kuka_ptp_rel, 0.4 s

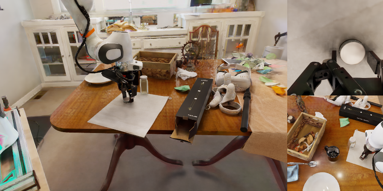R joints 10 36 -3 -122 8 161 -6, 559 60 13, 1 0 -100, -10 99 0, 56. Camera 135 -682 470, 51 72 -46, 80 -60 -4

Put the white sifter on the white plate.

PTP_REL {A1 1.20, A2 -10.72, A3 -1.72, A4 -0.90, A5 -2.08, A6 -9.75, A7 1.67}
GRIP(56.0)
